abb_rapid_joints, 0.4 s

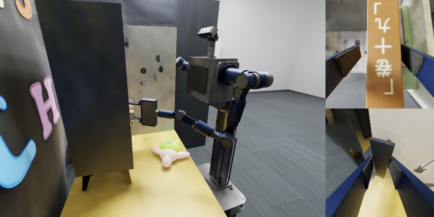R joints -51 72 110 -123 128 133 -15, 207 -224 553, -29 78 -55, 94 35 0, 29. L joints -91 -98 136 -105 25 22 72, 556 16 433, 80 -60 1, 1 0 -100, 76. Camera 673 926 768, -32 -88 -34, -94 34 0
T_ROB_R: MoveAbsJ [-51.2,71.6,110.2,-122.7,128.4,133.1,-14.8], vmax, fine, tool0;
T_ROB_R: g_MoveTo 29.3;
T_ROB_L: MoveAbsJ [-90.5,-98.2,136.0,-104.8,25.1,21.7,72.3], vmax, fine, tool0;
T_ROB_L: g_MoveTo 75.9;

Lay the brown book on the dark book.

T_ROB_R: MoveAbsJ [-51.3,71.7,110.1,-122.7,128.6,133.5,-15.3], vmax, fine, tool0;
T_ROB_R: g_MoveTo 23.8;
T_ROB_L: MoveAbsJ [-82.3,-97.2,139.9,-113.9,29.7,24.8,73.8], vmax, fine, tool0;
T_ROB_L: g_MoveTo 76.0;
